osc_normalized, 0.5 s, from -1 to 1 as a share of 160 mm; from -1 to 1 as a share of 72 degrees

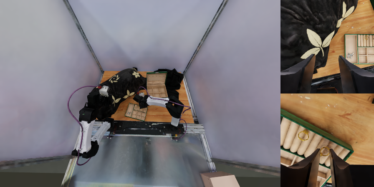R 198 0 46, 36 11 -93, 28 -96 -1, 20. L 162 268 288, 80 -20 -56, -23 -97 1, 45. Camera -174 -5 949, 51 3 -86, 3 -100 -2

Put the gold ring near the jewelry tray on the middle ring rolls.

[0.001, 0.003, 0.002, 0.001, -0.001, 0.003, 0.78, 0.000, 0.000, 0.000, 0.000, 0.000, 0.000, -0.04]
